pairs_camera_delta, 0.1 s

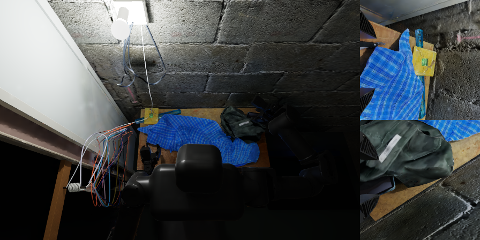R 459 -32 1190, -17 6 98, 52 -84 14, 52. L -181 163 1222, -8 -53 84, 99 -13 1, 73. Camera 1306, -1 -37 -93

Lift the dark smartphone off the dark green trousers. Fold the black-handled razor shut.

R: position x=+13 y=-5 z=+15 rotation rx=-4.4 ry=+3.1 rz=-7.7 grip=-2 | L: position x=-3 y=+27 z=+8 rotation rx=-4.4 ry=-1.0 rz=-2.9 grip=-7
